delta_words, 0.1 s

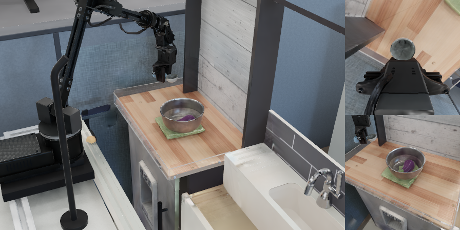R -23 595 1171, 0 100 2, -54 1 -84, 18. Camera 658, 0 53 85, 100 -1 0

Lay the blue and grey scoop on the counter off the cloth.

R left 1 up 4 near 13 cw 2 close 18
